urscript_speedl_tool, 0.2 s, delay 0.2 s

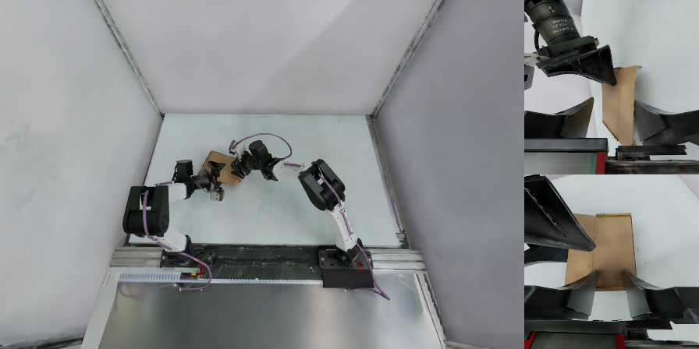R -130 916 570, -83 44 33, 37 -1 93, 54. L -183 904 529, 82 40 40, -17 85 -49, 76. Camera 985, -1 87 50, 100 1 0

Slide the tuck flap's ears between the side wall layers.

speedl(in_tool([-0.001, 0.001, -0.002, 0.00, 0.00, 0.00]), a=5) # right
rq_move(102) # right
speedl(in_tool([-0.002, 0.001, 0.002, 0.00, 0.00, 0.00]), a=5) # left
rq_move(37) # left
